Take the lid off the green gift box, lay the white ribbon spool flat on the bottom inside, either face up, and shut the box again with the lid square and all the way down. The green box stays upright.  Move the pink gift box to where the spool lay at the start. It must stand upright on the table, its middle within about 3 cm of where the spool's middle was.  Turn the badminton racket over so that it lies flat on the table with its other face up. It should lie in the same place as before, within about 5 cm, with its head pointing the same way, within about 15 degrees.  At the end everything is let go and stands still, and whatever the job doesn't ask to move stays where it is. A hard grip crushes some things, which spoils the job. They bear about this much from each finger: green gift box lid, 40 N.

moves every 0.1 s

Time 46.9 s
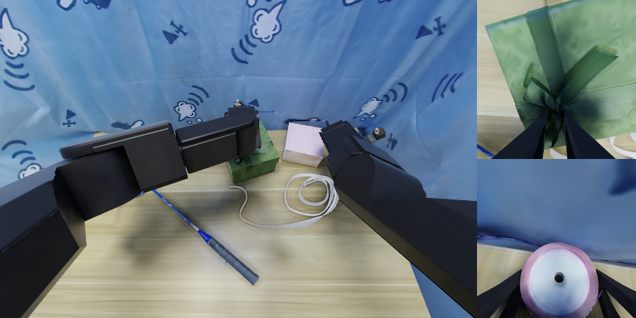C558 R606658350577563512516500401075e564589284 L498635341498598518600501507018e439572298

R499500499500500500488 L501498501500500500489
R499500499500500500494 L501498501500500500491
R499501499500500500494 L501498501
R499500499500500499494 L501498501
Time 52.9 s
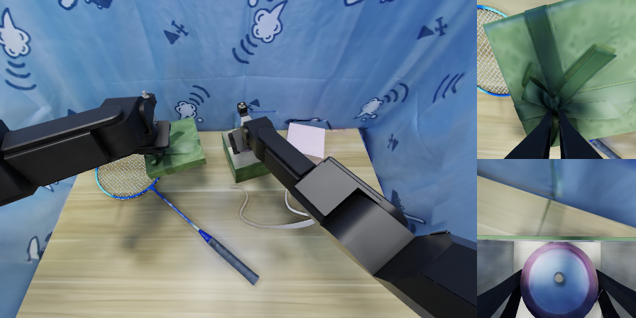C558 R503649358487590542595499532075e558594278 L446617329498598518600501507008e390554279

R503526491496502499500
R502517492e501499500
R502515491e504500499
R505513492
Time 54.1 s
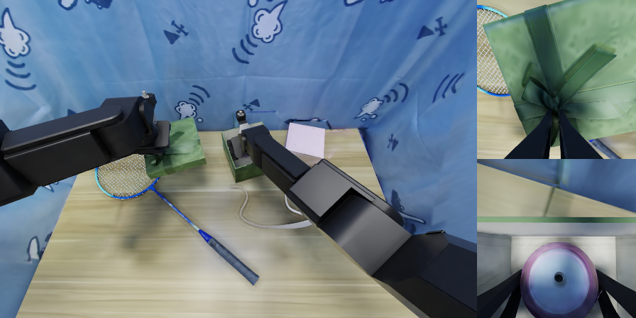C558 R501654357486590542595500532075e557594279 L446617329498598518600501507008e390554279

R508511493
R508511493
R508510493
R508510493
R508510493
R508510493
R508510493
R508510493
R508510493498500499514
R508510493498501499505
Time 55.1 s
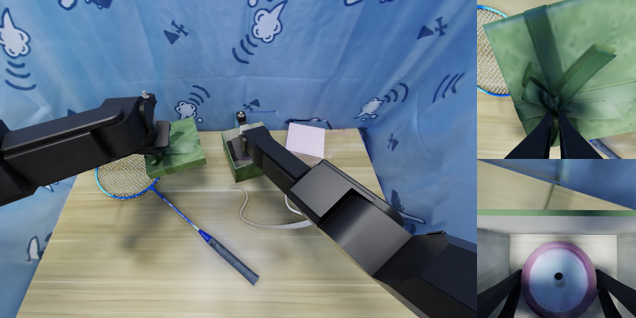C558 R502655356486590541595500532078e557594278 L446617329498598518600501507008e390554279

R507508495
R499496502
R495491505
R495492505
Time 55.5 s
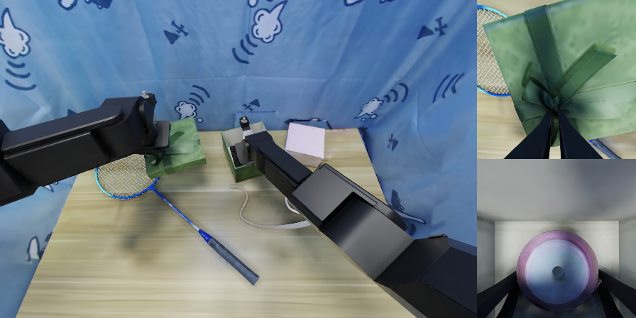C558 R505659354488591539595499531080e558595277 L446617329498598518600501507008e390554279

R495493504
R496491502
R498488501
R496484502
R498483503
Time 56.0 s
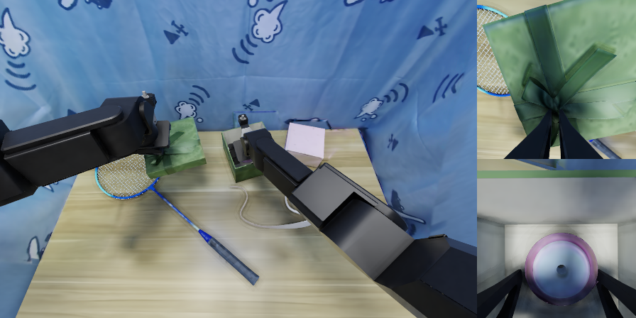C558 R503656354487591539595501530080e558595277 L446617329498598518600501507008e390554279

R501479503
R501473504
R500467505
R499465504503498500500
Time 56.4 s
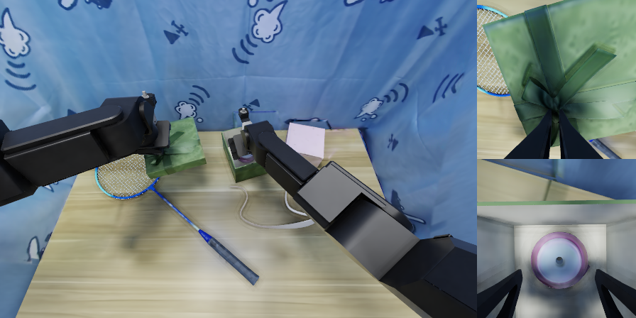C558 R504650353487592537595501530080e560595277 L446617329498598518600501507008e390554279

R499464504503499500500
R500462505503499500500
R500456507504499501500
R503450510504501500500
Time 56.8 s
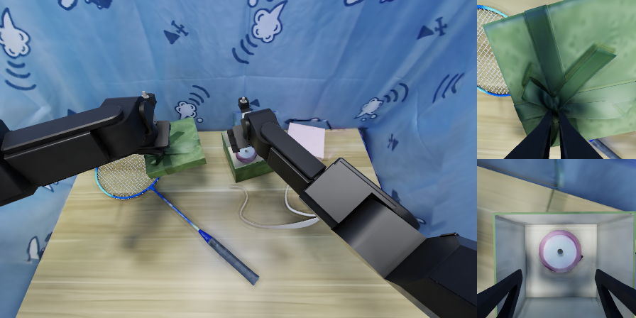C558 R504637352487593535595501530080e563594278 L446617329498598518600501507008e390554279

R522459516503508500500e515488512
R538469523502514500500e518487511
R555484524499518499500
R557491524498521499500
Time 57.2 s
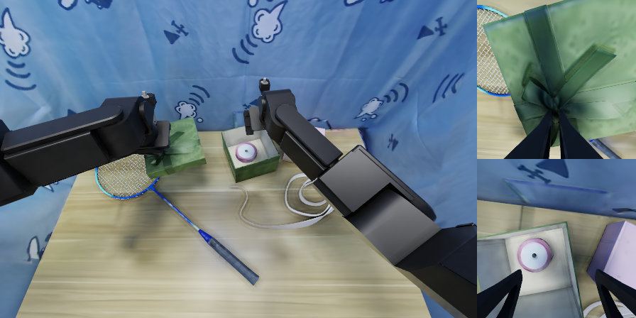C558 R516628358494593537599501514080e568591281 L446617329498598518600501507008e390554279

R547494521498517499500
R540497518498513498500
R524498510499508499500
R513498506500503499500
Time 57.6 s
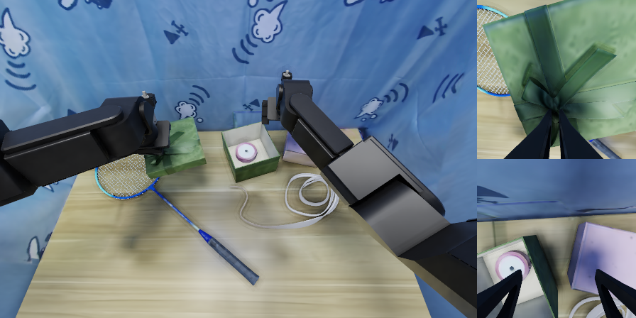C558 R529627363501594535600501496080e571589283 L446617329498598518600501507008e390554279

R505498503
R505498503
R505498503
R505498503
R505498503
R504498503
R503498502
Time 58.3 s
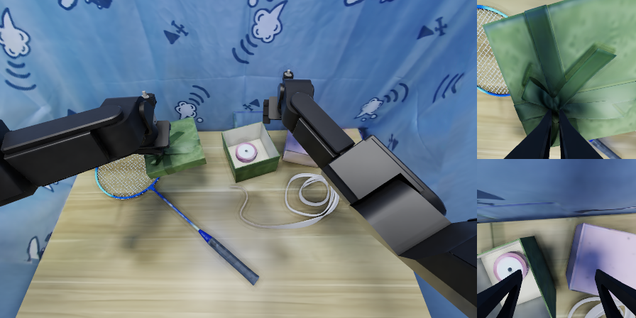C558 R530627363501594535600501495080e571588283 L446617329498598518600501507008e390554279

R501499501
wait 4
R500499500500500500494
R500499500500500500494
R500499500500500500488
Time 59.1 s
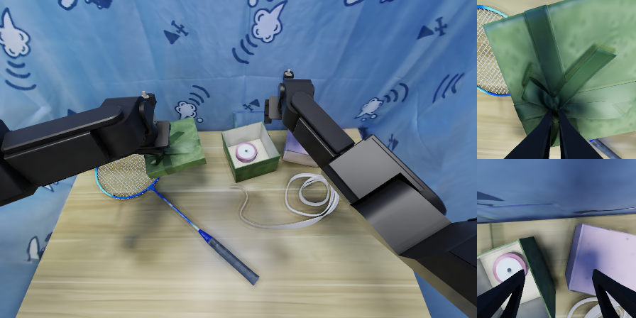C558 R531627364501594535600500495072e571588283 L446617329498598518600501507008e390554279

R500499500500500500488
R500499500500500500488
R500499500500500500488
R500499500500500500488
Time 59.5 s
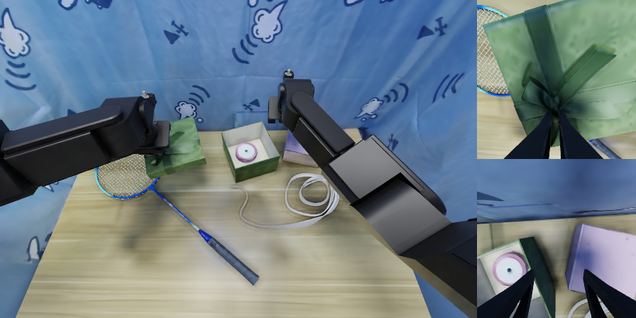C558 R531627364501594535600500495052e571588283 L446617329498598518600501507008e390554279

R500499500500500500488
R500499500500500500488
R500499500500500500488
R500499500500500500488
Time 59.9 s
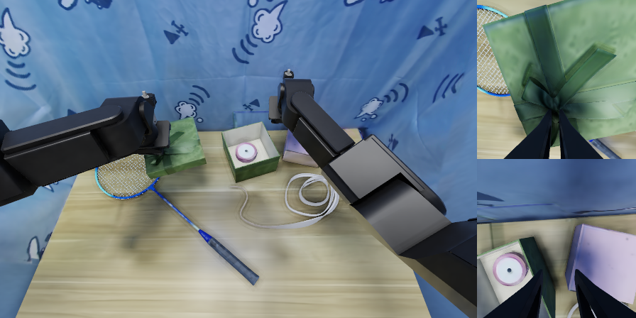C558 R531627364501594535600500495035e571588283 L446617329498598518600501507008e390554279

R500499500500500500488
R500499500500500500488
R500499500500500500490
R500499500500500500494
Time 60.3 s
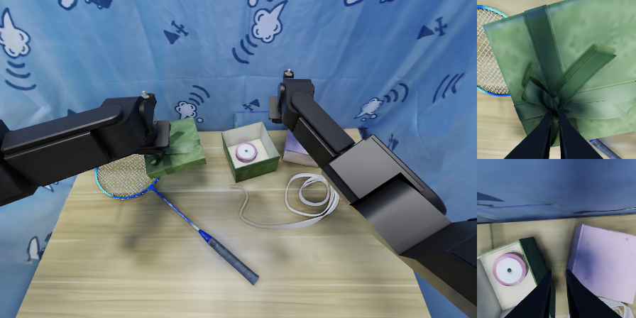C558 R531627364502594535600500495015e571588283 L446617329498598518600501507008e390554279

hold
hold
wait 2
R503513504502503500500
R506525509505506499500
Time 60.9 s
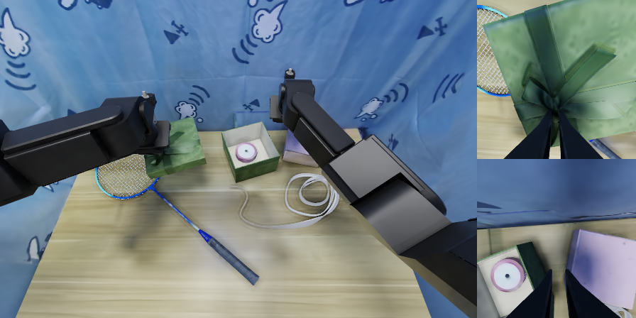C558 R533628367504592539600500492014e571588283 L446617329498598518600501507008e390554279

R504536502501505500500
R494537495
R490537491497500502500
R491539489496500502500
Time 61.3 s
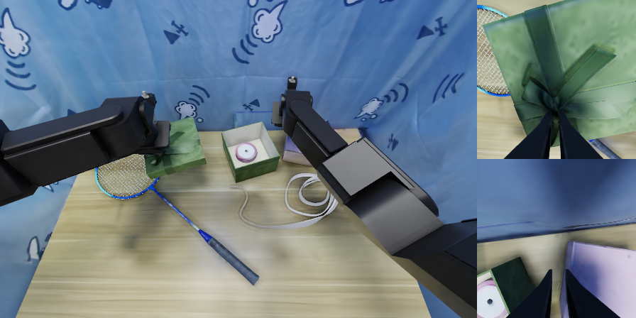C558 R535636370506590543599498489014e569589283 L446617329498598518600501507008e390554279

R495538487496500502500 L511499504
R499534487496500501500 L523498507499500501500
R509525484496502502500 L543497513498501501500
R518516483497503502500 L560494521498503501500
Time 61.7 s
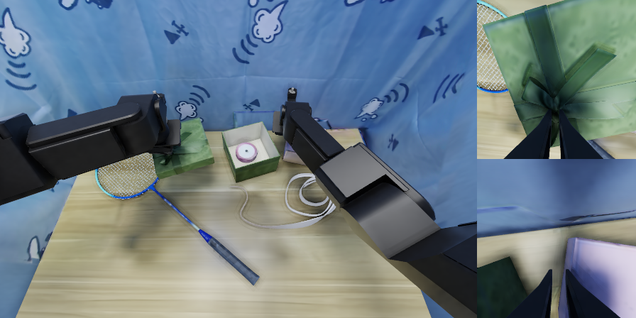C558 R538645368506591541599499488014e569591281 L454618330497599514600502509008e397555286

R525510483498503501500 L563492524499503501500
R533508484499504501500 L557494524499501502500
R530505486499503502500 L554495523498500503500
R525504486 L555494523498501503500e559484535
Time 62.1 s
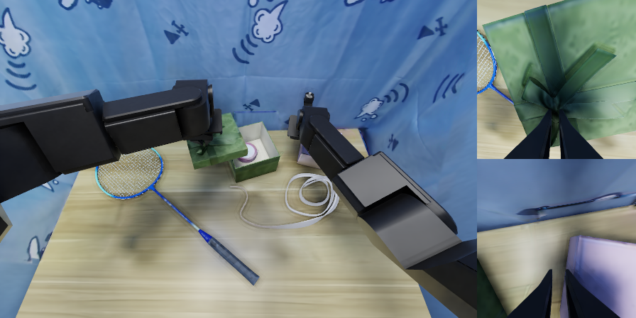C558 R550647365508591540599499484014e576592276 L477617336496600508600503507008e418555300

R525504486499501501500 L556493523499501503500e561481531
R527504485 L554491525500500504500
R526504484 L549496522
R526504484 L544499519499500502500
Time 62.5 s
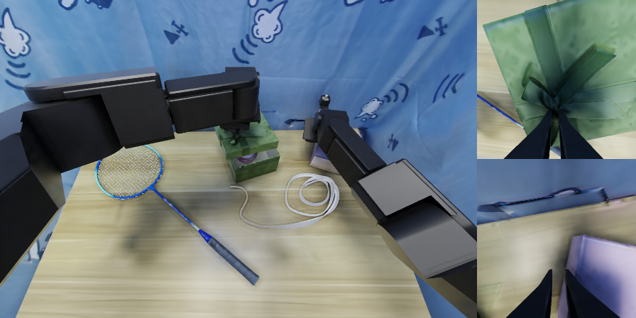C558 R562646362509591540598498483014e585592272 L497617343494600505600506506008e439552308

R526505484500498502500 L525507513
R526505484500497502500 L511510510
R528505483499497501500 L502508505e509495502
R528505483499496501500 L501505500e507493503
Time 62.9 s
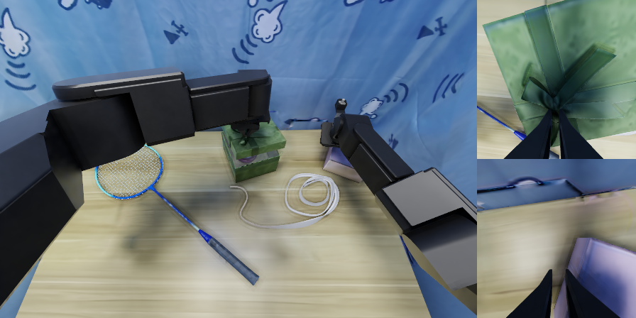C558 R574647358506592540599499488014e593591266 L501622344494600503600506507008e446552309

R521504486499497501500 L502497502501501503500
R514504488 L504492506
R506504490e504504488 L505491507
R504504489e503504488 L506493505
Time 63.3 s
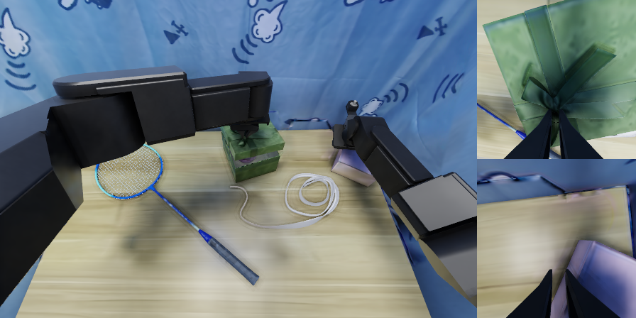C558 R580647356505592540599500489014e598590263 L501621345492600504599507507008e447551310

R502504491 L505494503
R499505492 L502497502
R499505493 L500498502
R499505493
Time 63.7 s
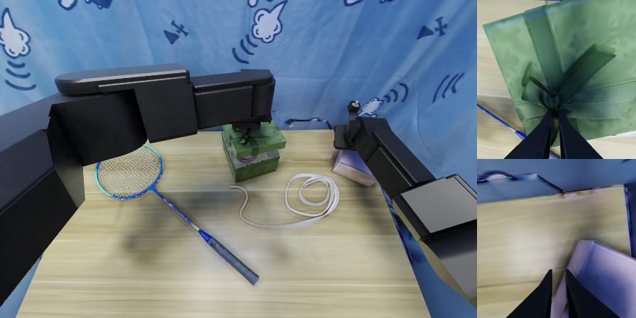C558 R581647356504591540599500489014e598591262 L502620346492600504599508507008e448550310

R499505492
R499505493
R499504494
R499503495
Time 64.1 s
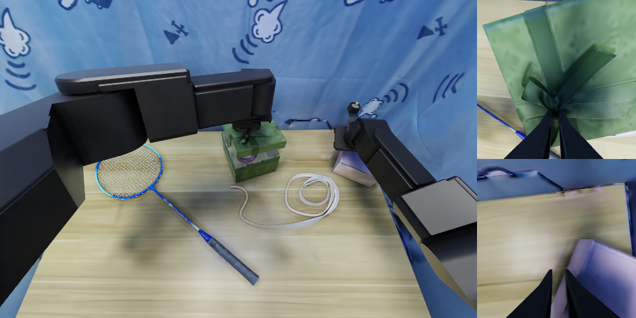C558 R581647355504591540599500490014e598591262 L502620346492600505599508507008e448550310

R500502496
R500502498
hold
hold
Re490508494
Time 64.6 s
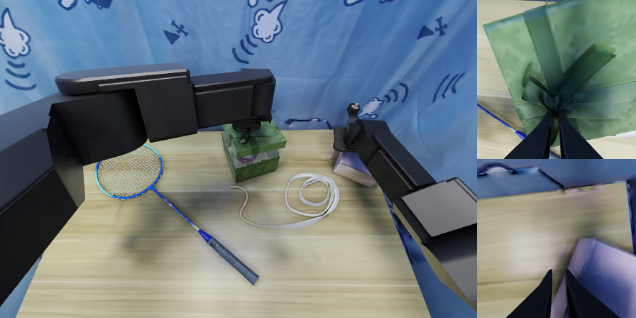C558 R581647354504591540599500490014e598591261 L502620346492600505599508507008e448550310

Re478517490
Re470521489
hold
hold
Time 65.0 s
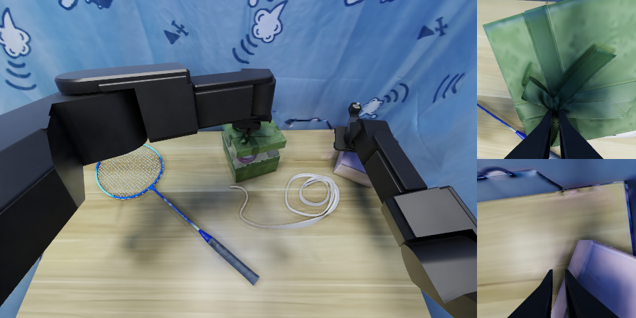C558 R581647355504591541599501488013e592596258 L502620346492600505599508507008e448550310

R500502498
hold
hold
hold
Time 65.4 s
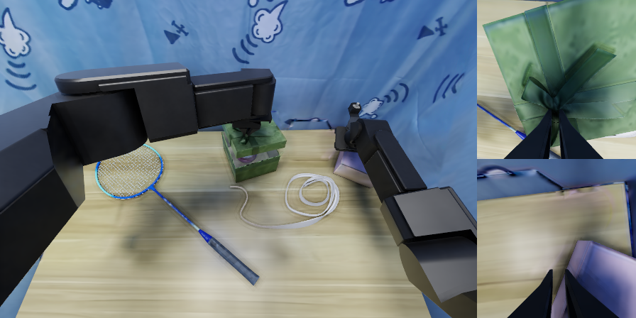C558 R581647355504591541599500489013e591597258 L502620346492600505599508507008e448550310

hold
R499501498
hold
R499501499
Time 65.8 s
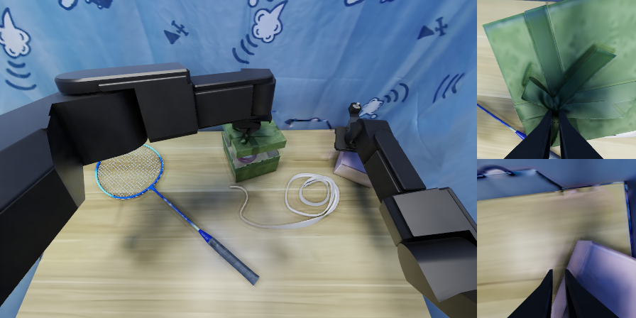C558 R581647355504591540599500489013e590597258 L502620346492600505599508507008e448550310

hold
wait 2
R491490500500499500540
R483480501500499500540
R485472495501500498540
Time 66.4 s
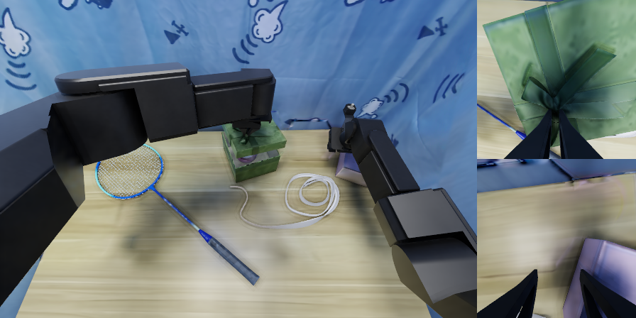C558 R577646352504593535599500489052e588598257 L502620346492600505599508507008e448550310

R489466490502501497540
R496471478502501496531
R503479469502502495515
R509485461500502495500
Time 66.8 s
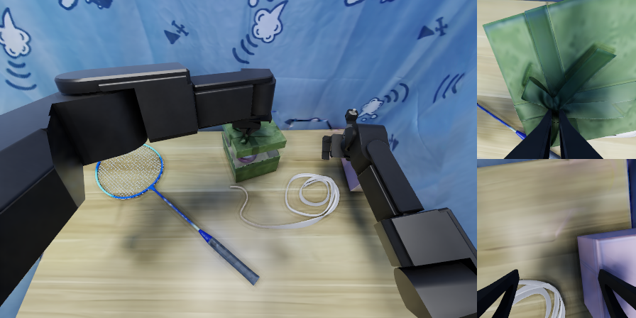C558 R575642341509594532599496485087e588601250 L502620346492600505599508507008e448550310

R513484460499502494500
R512483465500502494500
R507485467501502496500e517496474
R507497481502501498500e515494482
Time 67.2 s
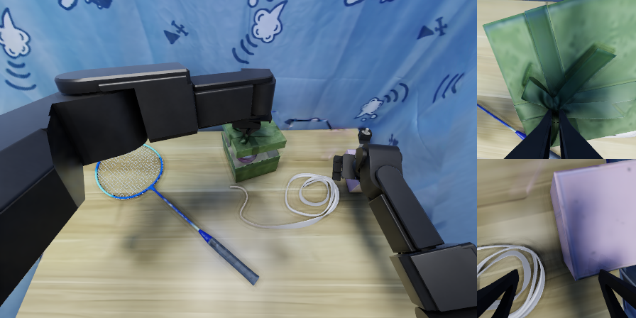C558 R581643322518595523597487478088e593602236 L502620346492600505599508507008e448550310

R509508493502497498500
R506514503
R509520503
R511513509
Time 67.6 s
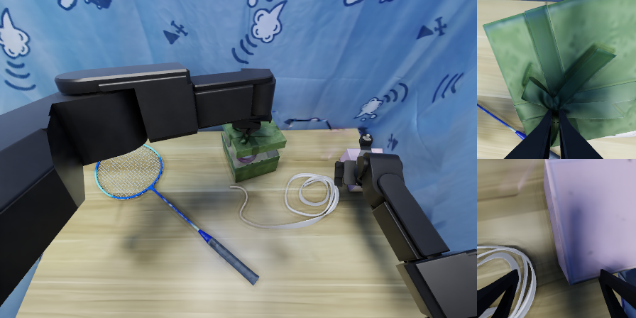C558 R583646322519594528597486480088e595601234 L502620346492600505599508507008e448550310

R513512511
R500500500500500500500 B500500500
R500500500
R499496509
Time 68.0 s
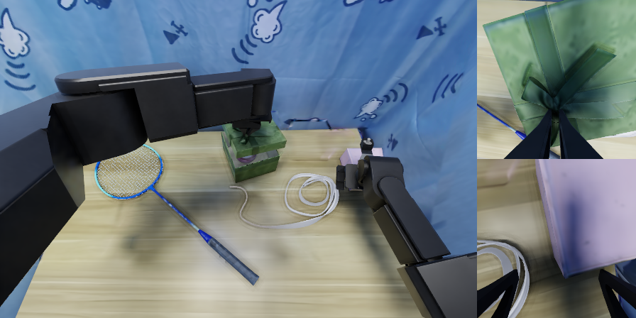C558 R585648319521595524597484480088e595602232 L502620346492600505599508507008e448550310

R498493509503499501500
R497493508503499501500
R497492508503499501500
R497492509503499501500
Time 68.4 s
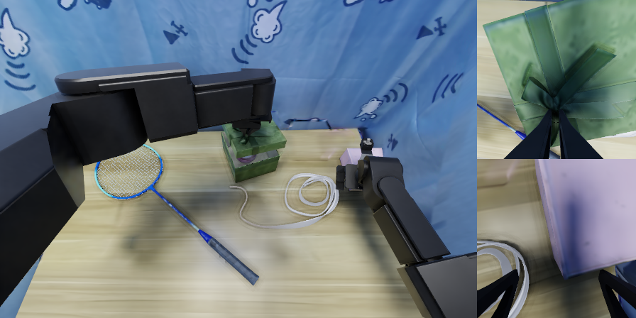C558 R585648319521595524597484480088e594602232 L502620346492600505599508507008e448550310

R497491509503499501500e488505501
R497493506e475511495
R496495504e465515493
R497498502e465513494
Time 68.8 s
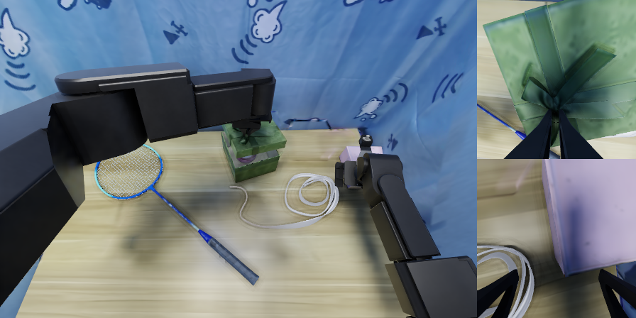C558 R583647322519594527597486481088e588605231 L502620346492600505599508507008e448550310

R501498500
R502499499
R501499499
hold
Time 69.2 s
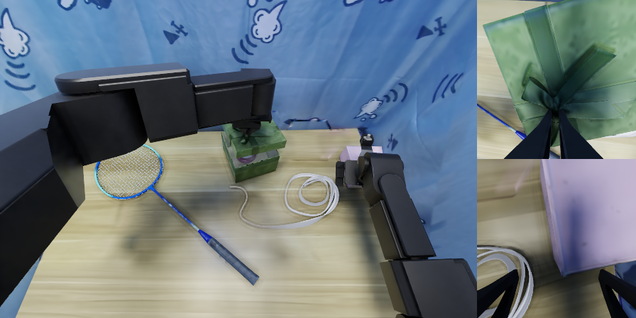C558 R584646322520594528597486480088e584606231 L502620346492600505599508507008e448550310

hold
hold
hold
hold
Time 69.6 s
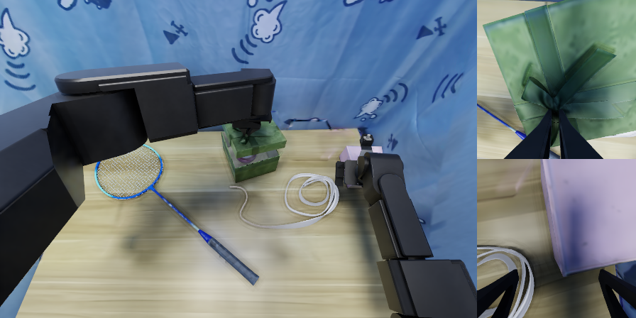C558 R584646322519594527597486480088e583607230 L502620346492600505599508507008e448550310

hold
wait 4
R504502491499495497494
R507505482498491494494
R516510478497491492488
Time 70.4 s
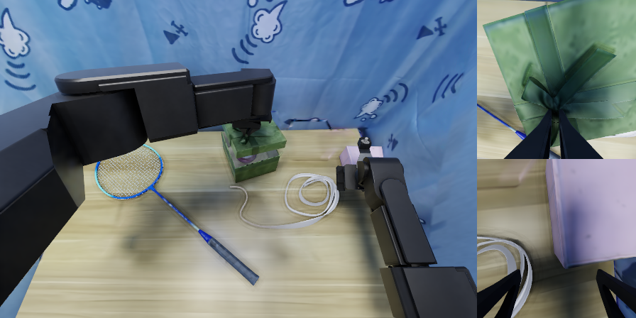C558 R584647318521594528598482488081e584606227 L502620346492600505599508507008e448550310

R524511482498491492488
R528509491499492494488
R529511493497494495488
R526512498497497496491
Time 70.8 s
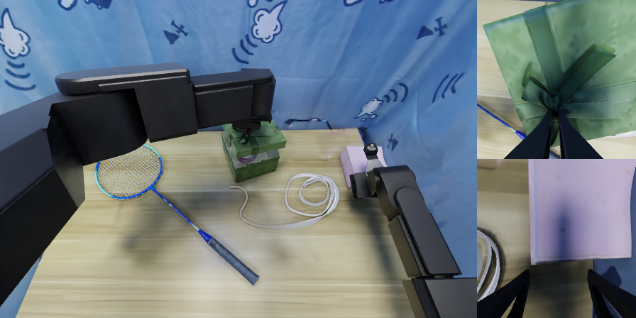C558 R592648317525592531597475497063e591604224 L502620346492600505599508507008e448550310

R522515502496498498500
R514512508497499499500
R510507513
R505502518
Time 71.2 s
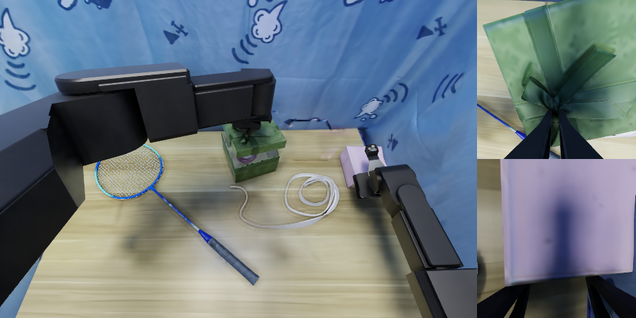C558 R596652319526592529596473500060e594603227 L502620346492600505599508507008e448550310

R504503517
R503504516
R503504517
R503504517
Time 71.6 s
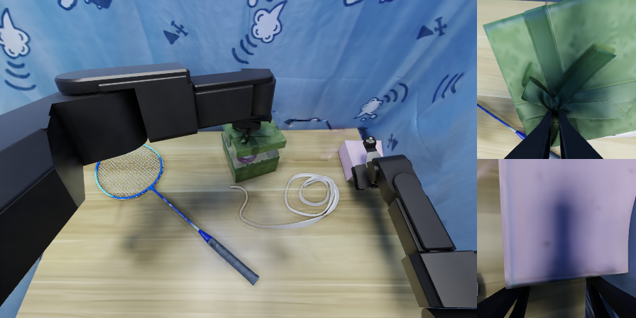C558 R597652326526592529596473500060e594602233 L502620346492600505599508507008e448550310

R502504517
R501505516
R500505516
R500505510
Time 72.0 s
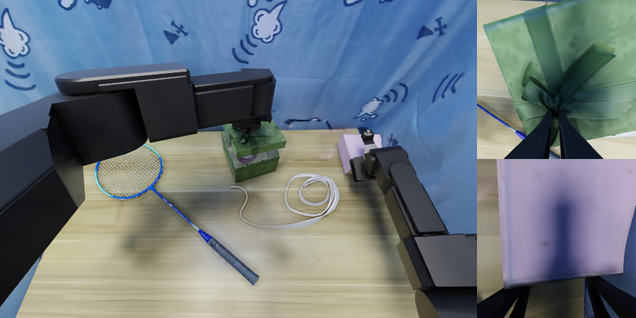C558 R597652332526592529596472499060e593602239 L502620346492600505599508507008e448550310

R500505504
R500505500
R500505500
R500505500
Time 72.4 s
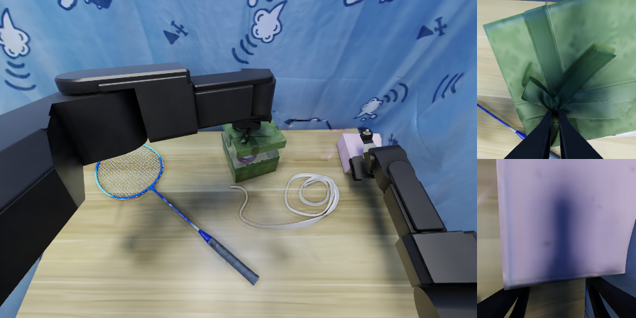C558 R597653332527592529596472500060e593601240 L502620346492600505599508507008e448550310

R500503500
hold
hold
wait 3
R497494490
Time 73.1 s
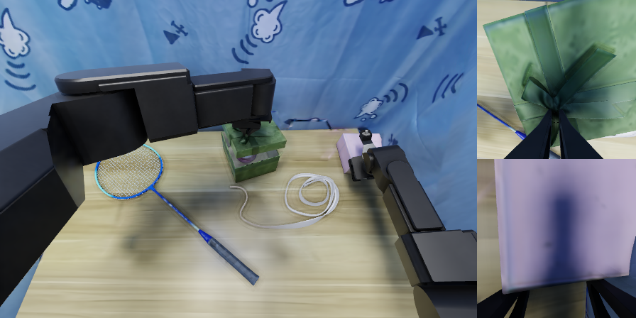C558 R597653332527592528596472500060e593602240 L502620346492600505599508507008e448550310

R493489479
R482472478505503504500
R473463476507506508500
R465451486511508512500
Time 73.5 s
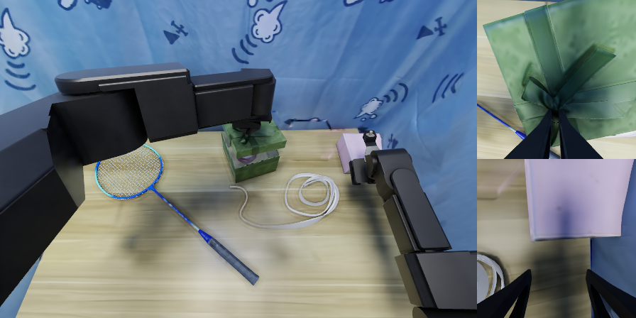C558 R592646325525593529597476494060e591603233 L502620346492600505599508507008e448550310

R461445491513509513500
R469453492511507511500
R476463491509505509500
R491479492505503505500
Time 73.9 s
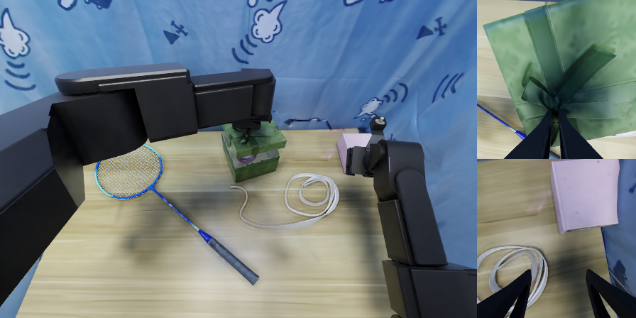C558 R579629324515591539598492481060e582607230 L502620346492600505599508507008e448550310

R497491494503501502500
R500498494
R500499493
R500499494
R501498494
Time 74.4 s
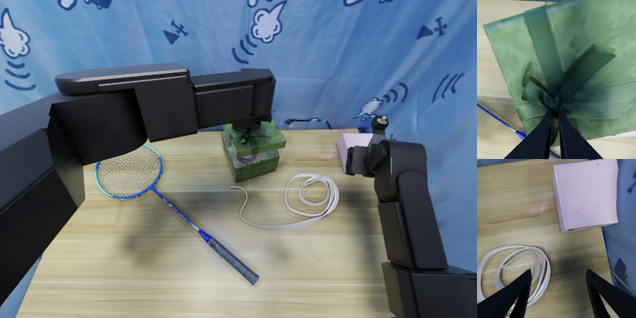C558 R578627323514591540598494481060e581607229 L502620346492600505599508507008e448550310

R501498496
R500498498
hold
hold
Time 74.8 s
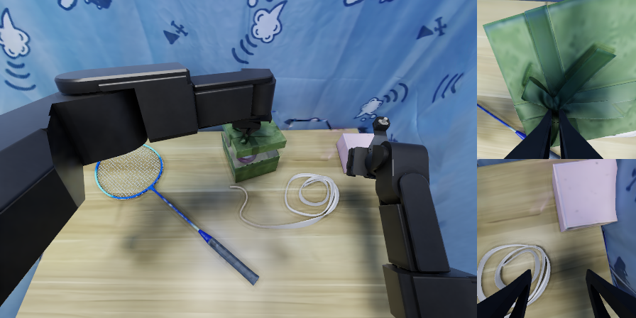C558 R578627322513590541598494480060e581608228 L502620346492600505599508507008e448550310

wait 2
L500503500
L500507500501500499500
L500510499
L500513496
L500512495
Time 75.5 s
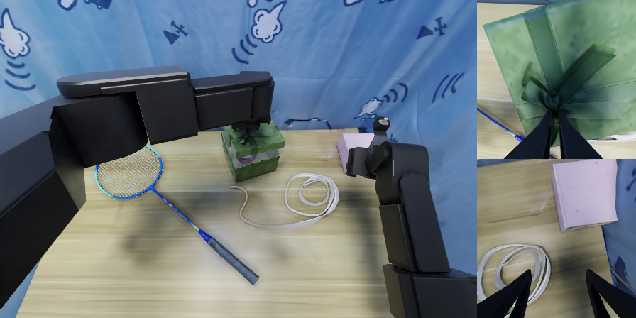C558 R578627322513590541598495480060e581608228 L502622347492599507599508507008e448551310

L501511495
L502511496
L502511495
L501508495
